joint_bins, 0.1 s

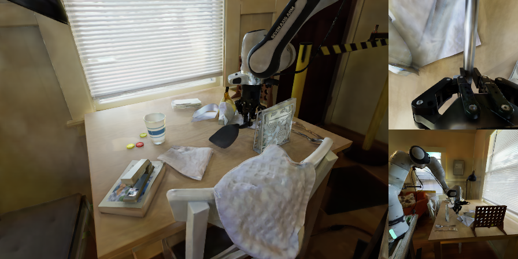R joints 11 27 -7 -123 6 151 -86, 568 41 46, 1 1 -100, -100 5 -1, 21. Camera 167 734 441, 64 -61 -47, -71 -70 -6

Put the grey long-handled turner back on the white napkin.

128 128 128 128 128 128 128 0
